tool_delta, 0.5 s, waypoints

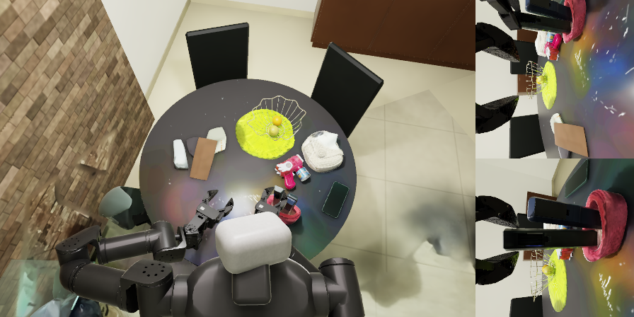R 164 1146 422, 45 42 79, -88 7 46, 43. L -60 1135 400, 42 50 76, -87 -1 50, 61. Camera 1364, 0 89 45, 100 0 0

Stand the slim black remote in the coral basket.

R513500508500500500457 L500500500500500500501
